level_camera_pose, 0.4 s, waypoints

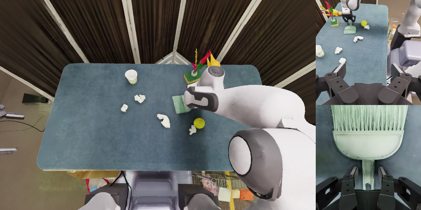R 252 831 356, 0 100 0, -18 0 98, 39. L -392 410 74, 71 70 9, 13 0 -99, 85. Camera 849, 1 93 37, 100 -1 0
R563708339500600500482500598039 L402602269571570509513500401085

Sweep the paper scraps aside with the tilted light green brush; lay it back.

R563707339500600500481500598000
